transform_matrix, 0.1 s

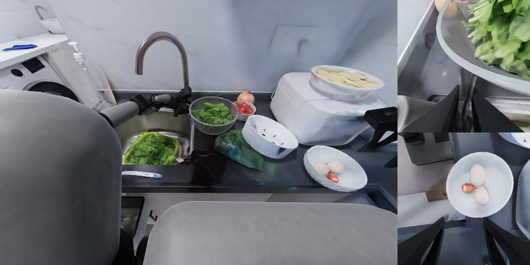R 255 -374 170, 0 9 -100, 99 -17 -1, 52. L 606 95 42, 27 -82 -50, -92 -8 -37, 16. Base. Camera 66 62 432, 70 1 -72, 1 -100 0
right matrix: 0.171 0.985 0.001 0.255 0.981 -0.171 0.089 -0.374 0.088 -0.014 -0.996 0.170; gripper: 0.052
left matrix: -0.265 -0.924 0.274 0.606 -0.569 -0.080 -0.819 0.095 0.779 -0.373 -0.505 0.042; gripper: 0.016
base: 0.000 0.000 0.000

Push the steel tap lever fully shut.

left matrix: -0.221 -0.930 0.295 0.614 -0.573 -0.121 -0.811 0.091 0.789 -0.348 -0.506 0.048
base: 0.000 0.000 0.001
